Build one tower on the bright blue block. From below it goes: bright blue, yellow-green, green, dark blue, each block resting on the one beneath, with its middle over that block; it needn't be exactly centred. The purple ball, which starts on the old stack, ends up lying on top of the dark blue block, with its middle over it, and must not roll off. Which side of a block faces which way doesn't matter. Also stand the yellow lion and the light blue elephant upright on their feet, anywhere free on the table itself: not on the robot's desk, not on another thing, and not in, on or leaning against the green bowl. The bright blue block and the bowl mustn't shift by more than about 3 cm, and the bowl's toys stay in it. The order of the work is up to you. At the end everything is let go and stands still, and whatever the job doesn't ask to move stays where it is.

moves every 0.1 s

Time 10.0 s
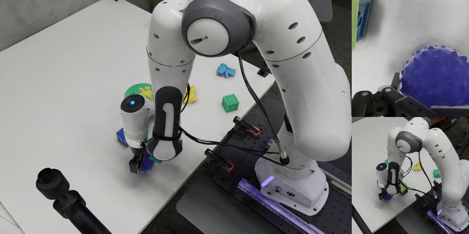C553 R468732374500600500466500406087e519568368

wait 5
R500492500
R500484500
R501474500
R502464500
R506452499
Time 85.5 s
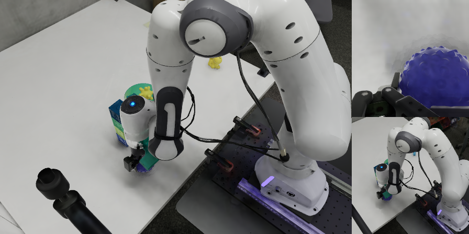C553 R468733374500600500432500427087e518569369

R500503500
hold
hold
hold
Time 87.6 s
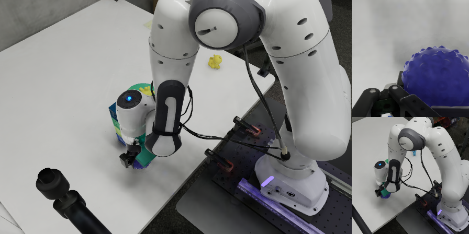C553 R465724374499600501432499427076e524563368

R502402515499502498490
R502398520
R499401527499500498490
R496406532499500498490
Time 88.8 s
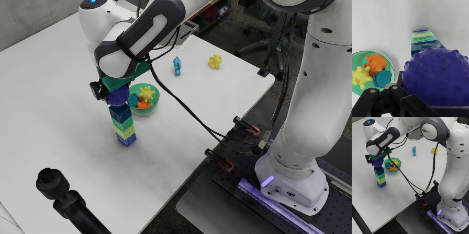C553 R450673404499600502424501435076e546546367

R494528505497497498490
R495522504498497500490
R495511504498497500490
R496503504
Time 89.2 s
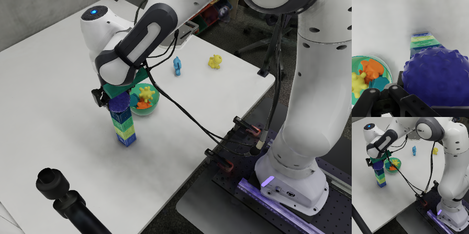C553 R449681404501600501424501435076e542549370

R496498504
R497498504
R498498504
R498499504
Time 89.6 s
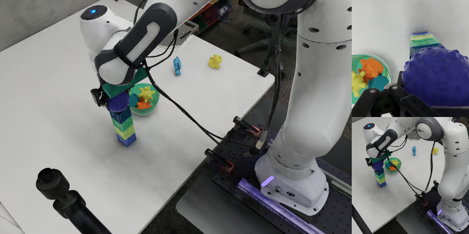C553 R449680404500600501424501434076e542549370

R499499503
R499499502
R500500500
hold
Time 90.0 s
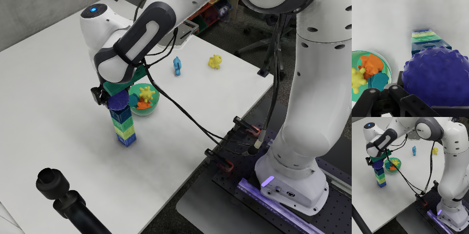C553 R448680406500600501426501433076e542550371

R500499497
R500499497
R500499497
R500500498
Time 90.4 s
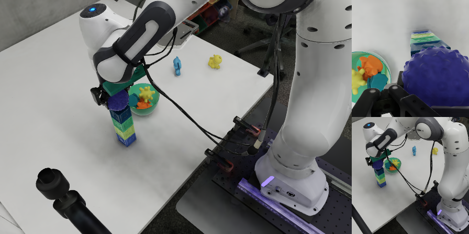C553 R448680405501600500426500433076e542550371

hold
hold
hold
hold
R501500500500500500514
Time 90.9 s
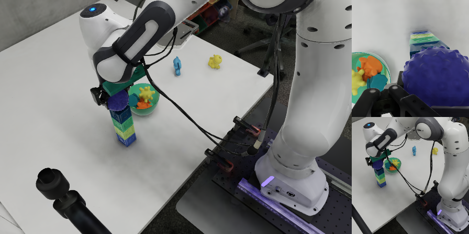C553 R448680405501600500426500433076e542550371

R501500500500500500511
R501500500501500500511
R501500500501500500506
hold
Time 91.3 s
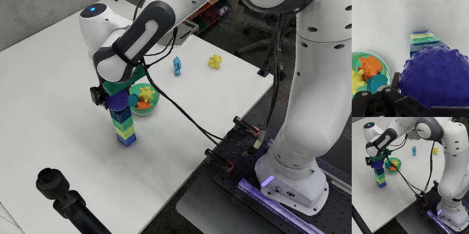C553 R448680405501600500426500433087e542550371

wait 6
R501491500
R500482500
R500471500
R501462499
R501451499
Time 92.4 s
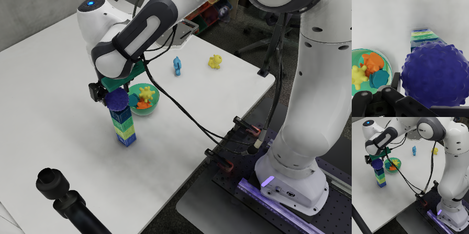C553 R448674405500600501426501433087e544548369

R501445498
R501446498
R501450497
R501461497
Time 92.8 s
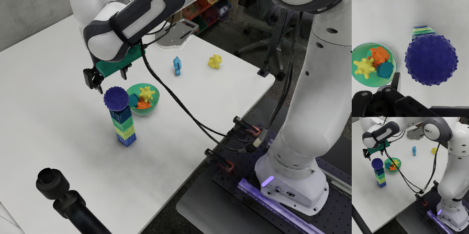C553 R448660405501600503425502433087e550544365

R501471497497500500500
R500483498497500500500
R500491498497499500500
R499496498497499500500
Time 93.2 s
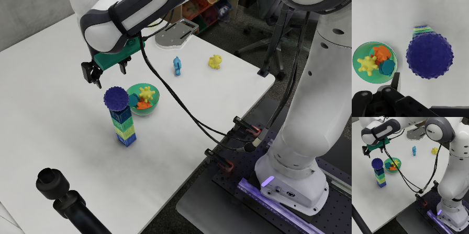C553 R449655405501600503425502434087e552543363

R499497498497499500500
R499497498497500500500
R499497498497500501500
R498496499
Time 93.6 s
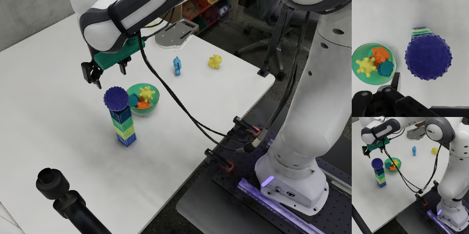C553 R449655405501600501425501433087e552543363

R499497501
R499498501
R500499500
hold
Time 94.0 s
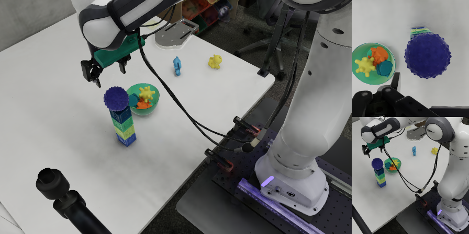C553 R448654405500600500426500433087e552543364

hold
hold
hold
hold
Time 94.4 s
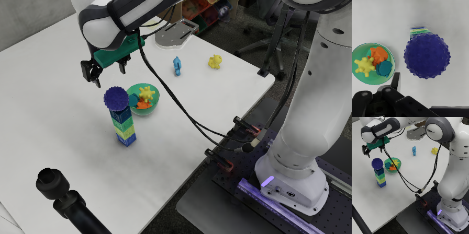C553 R448654405500600500426500433087e552543364

hold
hold
hold
hold
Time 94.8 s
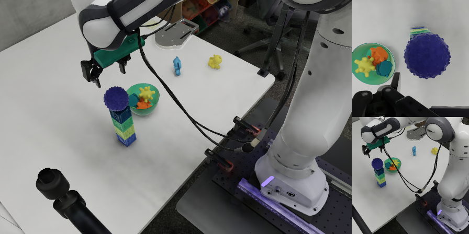C553 R448654405500600500426500433087e552543364

hold
hold
hold
hold
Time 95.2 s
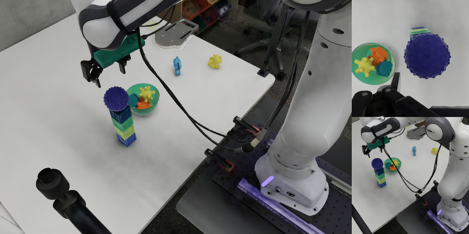C553 R448654405500600500426500433087e552543364

done
